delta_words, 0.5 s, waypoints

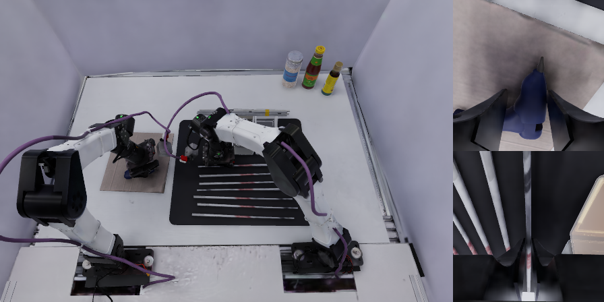R -8 830 398, -2 100 -3, -3 3 100, 6. L -300 837 390, 32 94 9, 29 -1 -96, 45. Camera 857, -2 88 48, 100 2 0

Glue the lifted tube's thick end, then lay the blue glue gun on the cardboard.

R right 14 up 107 away 8 tipaway 1 cw 16 tipright 1 close 3 L right 0 tipaway 0 close 45
